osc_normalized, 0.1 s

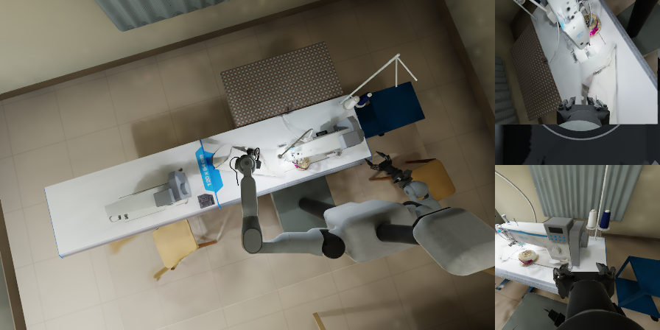R 296 -335 192, 79 21 -58, 25 -97 0, 89. L 534 409 210, 30 -23 -93, -84 40 -37, 40. Camera 373 484 1447, 8 -2 -100, -30 -96 0

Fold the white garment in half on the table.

done
